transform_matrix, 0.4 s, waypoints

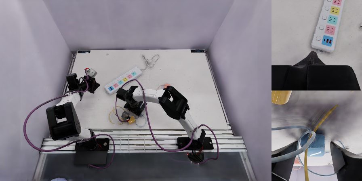R 269 21 14, 15 -10 -98, 55 84 -1, 69. L 365 291 117, 71 -55 -44, -60 -80 2, 0. Camera -182 25 946, 51 2 -86, -1 -100 -2
right matrix: -0.825 0.545 0.146 0.269 0.535 0.838 -0.104 0.021 -0.179 -0.008 -0.984 0.014; gripper: 0.069
left matrix: 0.361 -0.600 0.714 0.365 -0.249 -0.800 -0.546 0.291 0.899 0.019 -0.439 0.117; gripper: 0.000

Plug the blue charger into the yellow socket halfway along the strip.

right matrix: -0.824 0.547 0.147 0.269 0.537 0.837 -0.104 0.021 -0.179 -0.007 -0.984 0.014; gripper: 0.066
left matrix: 0.365 -0.594 0.717 0.366 -0.245 -0.805 -0.541 0.289 0.898 0.021 -0.439 0.117
